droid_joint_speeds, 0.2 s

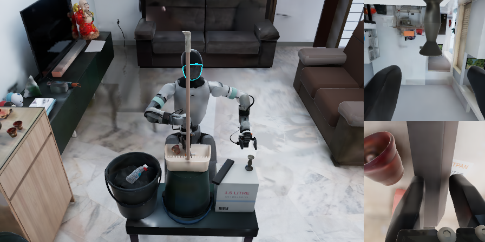R joints -66 -47 70 -19 -33 -22 79, 222 -55 799, 17 4 -98, -15 99 1, 22. L joints -10 71 -73 21 95 60 9, 260 294 793, 97 -13 -19, 13 99 -1, 67. Camera 1514 -216 1900, -81 8 -58, 10 99 0

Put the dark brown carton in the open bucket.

[0.00, -0.04, -0.02, -0.05, 0.04, 0.02, -0.01, 1.00, 0.00, 0.00, 0.00, 0.00, 0.00, 0.00, 0.00, 0.11]
